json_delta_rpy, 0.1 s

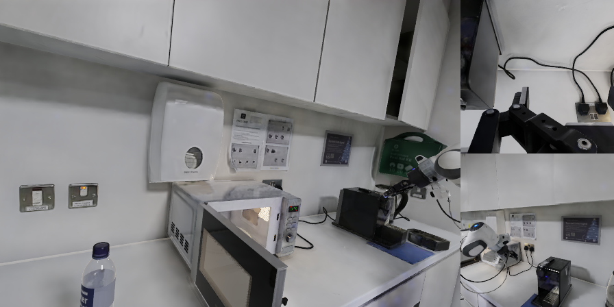R 383 -138 286, 68 8 -73, -11 99 1, 88. Camera -103 966 483, 85 -51 -10, -50 -86 12

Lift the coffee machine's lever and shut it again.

{"arm": {"position": {"x": 0.9, "y": -12.6, "z": 3.9}, "rotation": {"roll": 0.3, "pitch": -1.3, "yaw": -0.4}}}
